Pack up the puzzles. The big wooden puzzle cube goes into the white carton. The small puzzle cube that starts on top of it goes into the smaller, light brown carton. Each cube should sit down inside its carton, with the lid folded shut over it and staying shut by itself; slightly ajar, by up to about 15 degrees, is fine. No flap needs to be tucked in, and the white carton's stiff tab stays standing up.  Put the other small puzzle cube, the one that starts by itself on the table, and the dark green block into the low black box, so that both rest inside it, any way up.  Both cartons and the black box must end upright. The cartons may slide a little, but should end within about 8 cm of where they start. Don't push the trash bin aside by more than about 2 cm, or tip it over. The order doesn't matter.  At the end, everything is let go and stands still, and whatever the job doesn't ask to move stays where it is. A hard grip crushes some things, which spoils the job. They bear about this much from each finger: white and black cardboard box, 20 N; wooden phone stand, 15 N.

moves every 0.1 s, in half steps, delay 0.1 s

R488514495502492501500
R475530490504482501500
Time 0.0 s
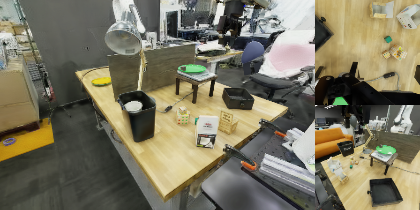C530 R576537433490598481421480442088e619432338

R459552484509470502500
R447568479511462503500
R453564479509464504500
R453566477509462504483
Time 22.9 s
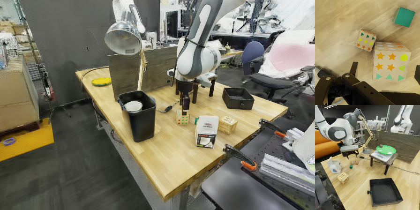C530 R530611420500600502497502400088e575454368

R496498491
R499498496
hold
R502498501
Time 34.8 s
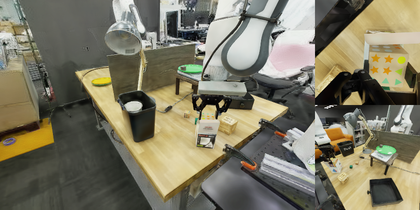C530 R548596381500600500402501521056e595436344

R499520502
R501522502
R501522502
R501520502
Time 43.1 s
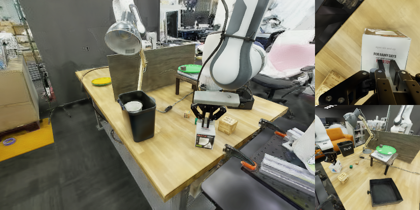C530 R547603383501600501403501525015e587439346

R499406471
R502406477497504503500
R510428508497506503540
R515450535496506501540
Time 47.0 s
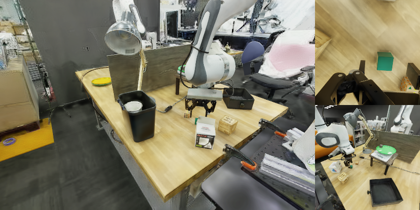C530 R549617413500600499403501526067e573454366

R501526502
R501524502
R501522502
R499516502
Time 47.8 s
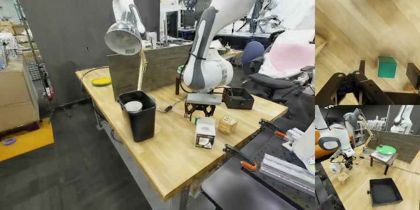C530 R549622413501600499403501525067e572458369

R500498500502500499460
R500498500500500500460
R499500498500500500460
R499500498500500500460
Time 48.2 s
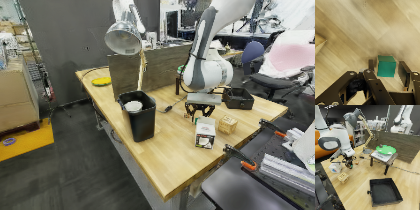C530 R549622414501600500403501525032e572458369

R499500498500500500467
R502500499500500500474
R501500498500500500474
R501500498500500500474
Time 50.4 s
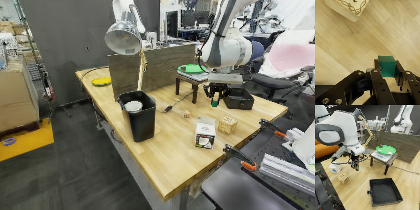C530 R575605430501600502404500527025e588446367

R576458530
R561464521
R565464527
R566466530
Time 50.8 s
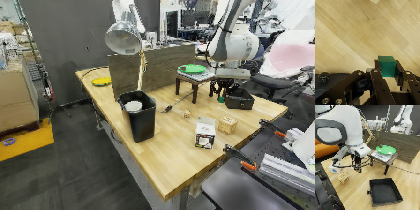C530 R585601435501600502404500527025e593445368

R574464539
R559470530
R563470535
R565472537
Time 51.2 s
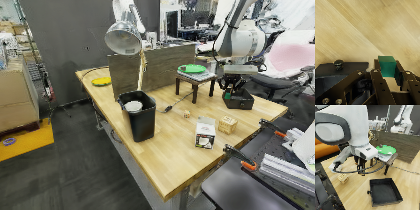C530 R595599440501600501404500527025e597444368

R576472544
R560476534
R567482536
R565488537
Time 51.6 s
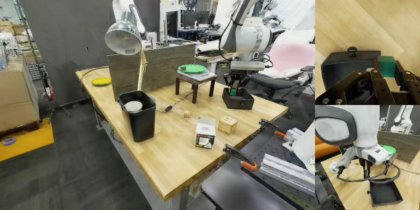C530 R604596445500600502404499527025e600444370

R568492538
R558494532
R551502530
R541508524
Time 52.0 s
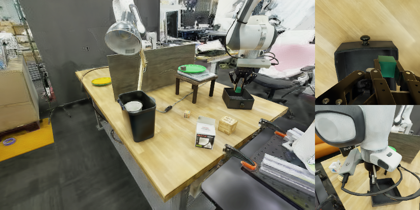C530 R612595450500600502403499526025e603444372

R535512522
R530512521
R523512519
R515508517
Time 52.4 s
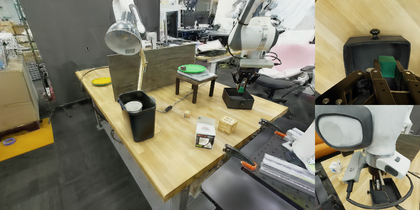C530 R617597452501600501403501525025e603446375

R510510514
R507512513
R507514513
R509514510
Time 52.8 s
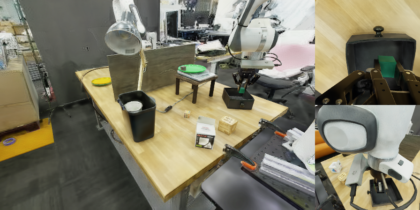C530 R619599453501600501403501525025e603447377

R507508511
R504504509
R503500510
R501498510
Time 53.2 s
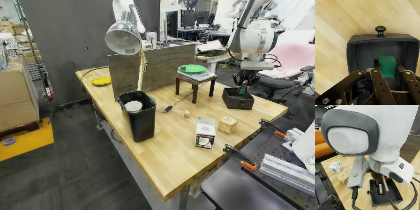C530 R619600453501600500403501525025e603448378

R502498508
R502498506
hold
hold
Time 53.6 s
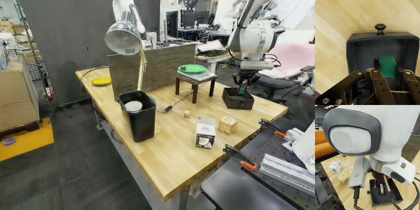C530 R619600454501600500403500525025e603449379

hold
hold
hold
hold
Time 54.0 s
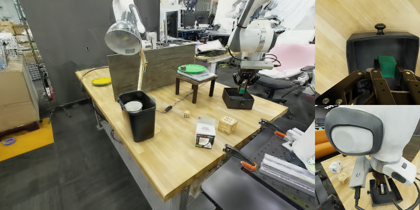C530 R619600454500600500403500525025e603449380

hold
R500518500
R500534500
R502556499
R505566505
R506568509
R507554511
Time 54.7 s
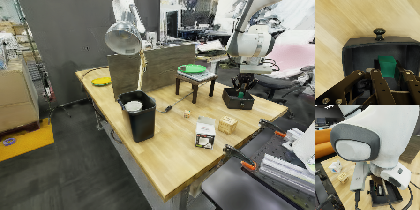C530 R619608453499600498403500526025e603453383

R507544511
R505534511
R505528511
R505524511
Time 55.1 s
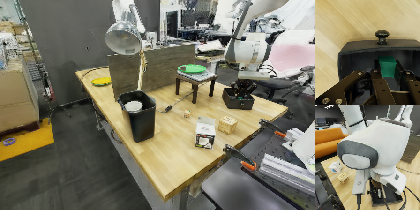C530 R619614453499600498403500525025e603457388

R504520509
R506518509
R506518509
R506518509
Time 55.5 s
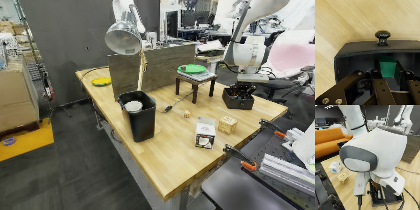C530 R619617453499600498403500525025e603459390

R506514507
R506510507
R504504507505500497514
R504500507506500498513
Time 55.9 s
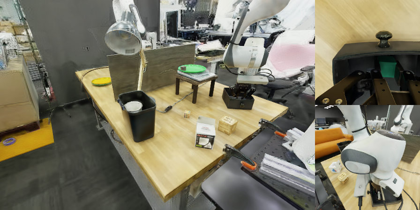C530 R619619453499600498403500525025e603460391

R504500507506500498513
R506498507504500499505
R505500503
hold
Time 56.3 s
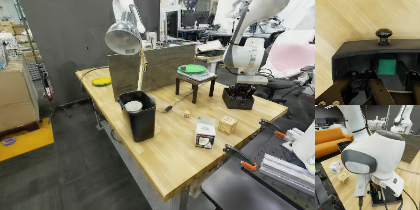C530 R619619454500600499403500526038e603461391

hold
hold
hold
hold
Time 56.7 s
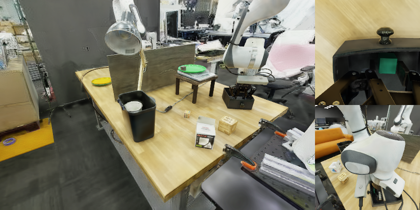C530 R619619454500600500403500525038e603460391

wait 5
R499480498
R499462498
R495430497
R488400493
R458392480
R429396467
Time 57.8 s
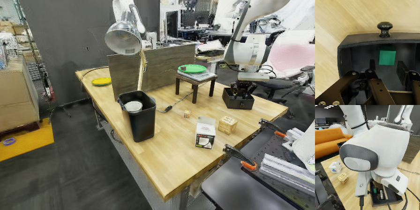C530 R619611456500600501403500524038e602456387

R407420454496504499500
R400446447496506499500
R402464447495506497500
R433478457495506497500
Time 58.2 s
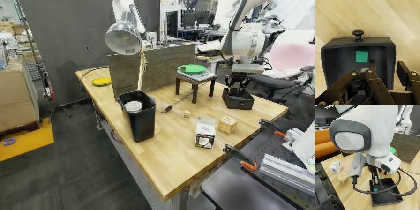C530 R604602452499600502403499525038e598449378

R439484462497506497533
R438486467497506497533
R427488465497506497530
R441488472499504496520
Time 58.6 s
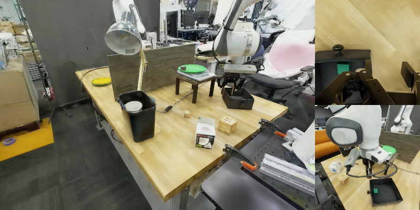C530 R594602447499600500403499526061e595448374

R435492471499504496510
R430494471499506498500
R422498469499506498500
R436496475
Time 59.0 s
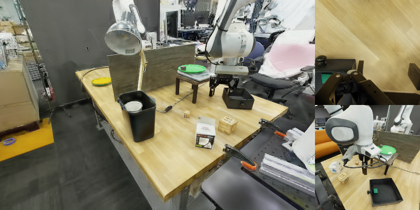C530 R583602444499600500403499526071e591448372

R431502474501506498500
R429506475501506496500
R419510474501506496500
R435510480501506496500
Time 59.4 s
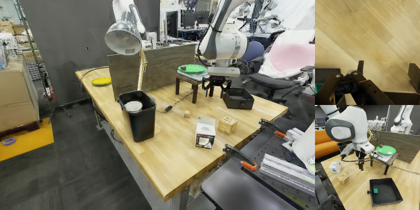C530 R572603439499600499404499527071e587448370

R433516480501506496500
R430522483501506496500
R419526484501506496500
R433522490501506496500
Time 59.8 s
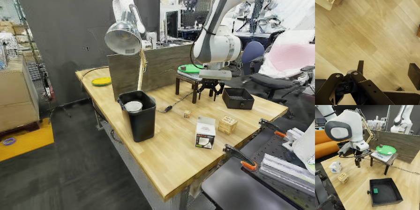C530 R561605435499600499404499527071e583449368

R427526490501506498500
R428530492501508498500
R427530490501508498500
R438526493501508498500
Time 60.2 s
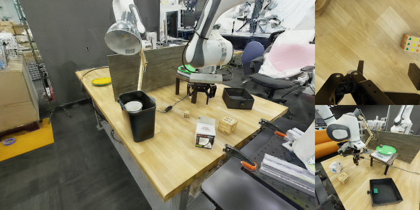C530 R552608432499600499404499527071e578452367

R445526496501508498500
R454524497501508498500
R459522500501506498500
R463520501501506498500
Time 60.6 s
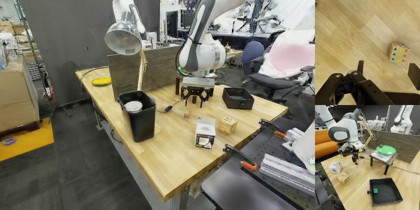C530 R545611430500600500404500528071e574455367

R467518500501506498500
R473514501499506498500
R476516502499506498500
R478516502499508498500
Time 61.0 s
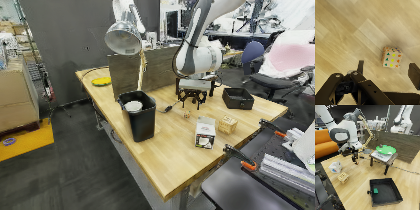C530 R542613430500600500404500527071e572457368

R478518502501508498500
R480518501501506498500
R482514501501506498500
R484510502502506499500
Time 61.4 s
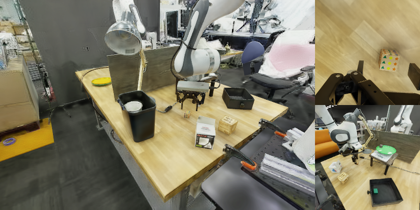C530 R540615429500600499404500528071e570458368

R486506504500506500500
R489502505500506500500
R491502504
R491502504
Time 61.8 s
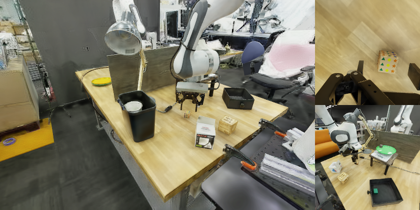C530 R540615429500600500404500528071e570458368

R493502504
R496502501
hold
hold
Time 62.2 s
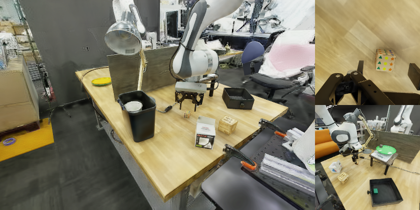C530 R539615430500600500405500530071e569459368

R499500496
hold
hold
hold
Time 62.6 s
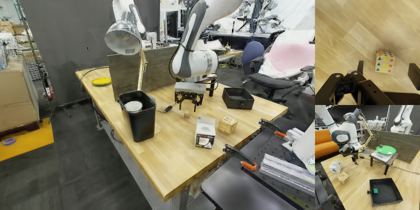C530 R538616430500600500405500531071e569459368

R504498501
R504498501
R504498501
hold
hold
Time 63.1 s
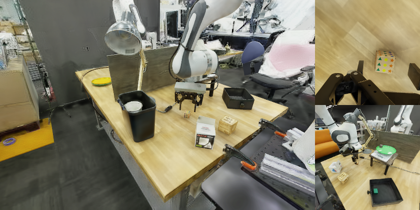C530 R539616430500600500405500531071e569459368

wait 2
R500506500500504500500
R498514501500510500500
R498522501500510500500
R499528502500510500500
R497532503502508499500
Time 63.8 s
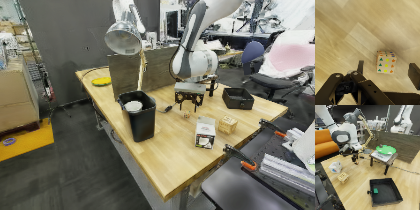C530 R539617429501600499406501533071e568460369

R493532504502506501500
R491526504
R489518505
R489512507
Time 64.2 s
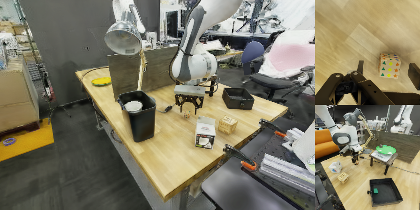C530 R540620429502600499406502534071e567462369

R489508507
R491508506503504503460
R491508504503504503460
R493508504503502503460
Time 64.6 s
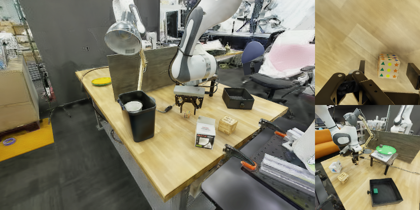C530 R539620429501600499406502535057e567462370

R497506503501502502460
R499504502501500502460
R501500504500500500463
R503500503500500500470
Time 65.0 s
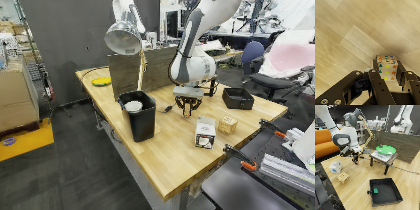C530 R538621430501600500407500536030e566463370

R502500501500500500470
R502500499500498500470
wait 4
R511482501
R520464507
R553440519500494500490
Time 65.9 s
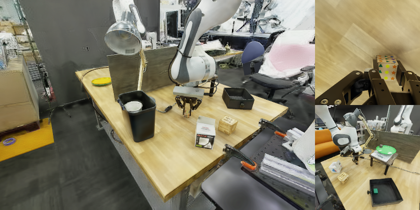C530 R539621430500600500407500536030e567462370

R582418530498490501490
R599414530498490499490
R604418525496490499490
R600426518494490500490
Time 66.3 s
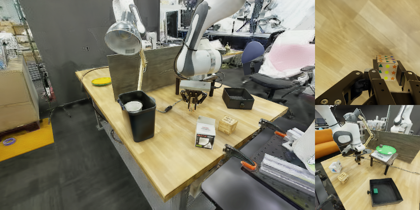C530 R550613438501600502406500533030e573458371

R575442503494490500490
R573450504494490500490
R576452505496490499490
R584452511496490499490
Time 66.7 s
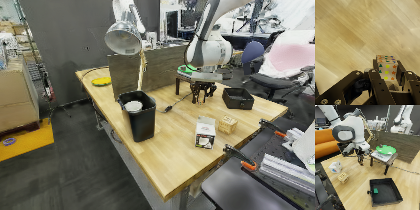C530 R561607442500600502404500530030e580453371

R572458506496490499490
R575458510494490500490
R577458511494490500490
R586456515496490499490
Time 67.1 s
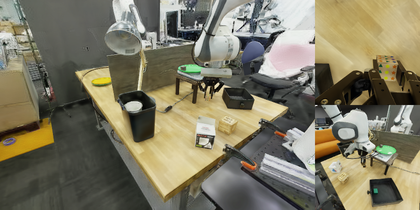C530 R572603447501600502403500526030e585451372

R573460510496492501490
R575462510496492501490
R577464509496490501490
R584464513496490499490
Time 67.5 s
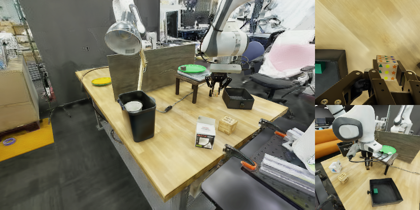C530 R583600452500600502403500523030e590449373

R570466509494490500490
R571468512494490500490
R573468518496490501490
R581470526496490501490
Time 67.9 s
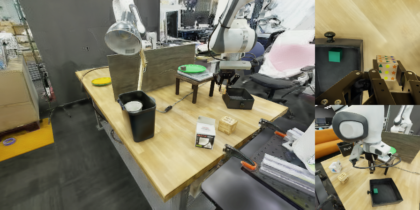C530 R594598455501600502402500519030e595448375

R570474521496492501490
R572476523496492499490
R572480525496490499490
R573484527496490499490
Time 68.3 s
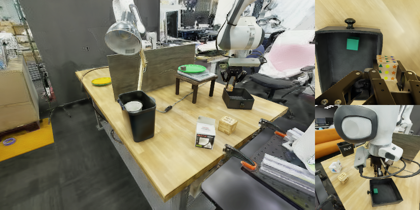C530 R606596459500600502401500516030e599448377

R563488521496492499490
R556498518496492499490
R548506517496494499490
R539510515496494499490
